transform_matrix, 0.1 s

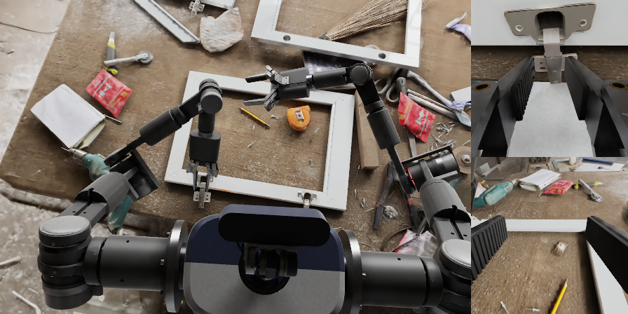R 534 53 191, -2 92 -39, 100 -1 -7, 73. L 268 176 46, -62 7 -78, -10 -99 -1, 30. Camera -41 46 1296, 31 2 -95, 6 -100 0
right matrix: 0.073 0.997 -0.016 0.534 0.387 -0.013 0.922 0.053 0.919 -0.073 -0.387 0.191; gripper: 0.073
left matrix: 0.779 -0.101 -0.619 0.268 -0.071 -0.995 0.073 0.176 -0.623 -0.013 -0.782 0.046; gripper: 0.030

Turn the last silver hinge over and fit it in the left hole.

right matrix: 0.072 0.997 -0.018 0.532 0.390 -0.012 0.921 0.055 0.918 -0.073 -0.390 0.188; gripper: 0.075
left matrix: 0.781 -0.101 -0.616 0.286 -0.074 -0.995 0.069 0.174 -0.620 -0.008 -0.785 0.071; gripper: 0.071
